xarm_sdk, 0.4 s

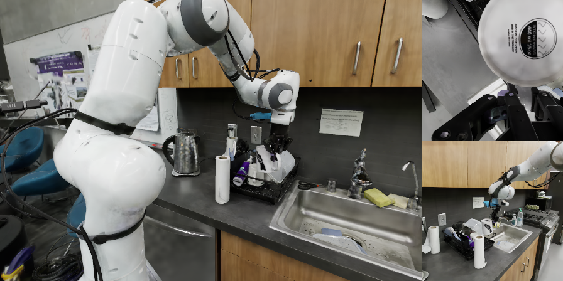R 658 58 224, 5 14 -99, 94 -33 0, 17. Camera -100 -397 516, 65 72 -25, 74 -67 -1
arm.set_servo_cartesian([658.4, 58.4, 223.9, -179.8, -8.5, 70.5])
arm.set_gripper_position(162)

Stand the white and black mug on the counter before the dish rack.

arm.set_servo_cartesian([588.9, 54.3, 233.7, -180.1, -11.2, 70.6])
arm.set_gripper_position(4)
